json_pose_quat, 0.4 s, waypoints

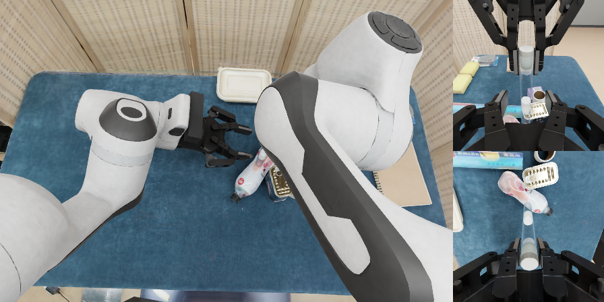R 522 -51 312, -4 26 -97, -99 -14 0, 21. L 514 3 286, 12 -90 -43, -99 -14 1, 50. Camera 280 14 868, 34 4 -94, 16 -99 1
{"right": {"position": [0.522, -0.051, 0.312], "rotation": [0.085, -0.749, 0.650, 0.100], "gripper": 0.021}, "left": {"position": [0.514, 0.003, 0.286], "rotation": [0.354, 0.640, -0.552, 0.402], "gripper": 0.050}}

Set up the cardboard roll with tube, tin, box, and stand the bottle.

{"right": {"rotation": [0.086, -0.749, 0.649, 0.101], "gripper": 0.000}, "left": {"position": [0.521, -0.041, 0.265], "rotation": [0.356, 0.636, -0.551, 0.407]}}
